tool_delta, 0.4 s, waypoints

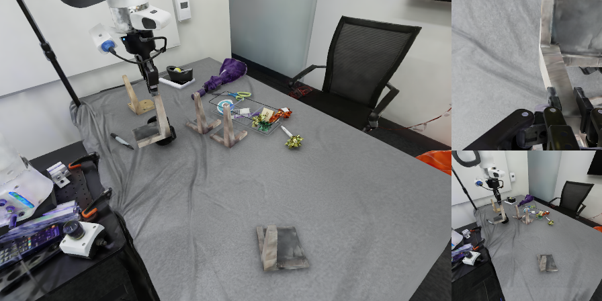R -232 310 614, -3 100 3, -50 -4 87, 19. Camera 611, -4 68 74, 100 6 0

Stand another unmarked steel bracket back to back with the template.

R546678493501500487482
